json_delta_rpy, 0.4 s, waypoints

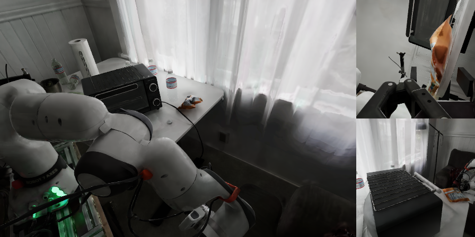R 339 -166 12, -11 95 29, 18 31 -93, 59. Camera 168 -574 640, 41 65 -63, 81 -58 -7

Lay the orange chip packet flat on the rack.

{"arm": {"position": {"x": -6.4, "y": 49.4, "z": 3.2}, "rotation": {"roll": -2.2, "pitch": 0.2, "yaw": -0.3}, "grip": 0.66}}
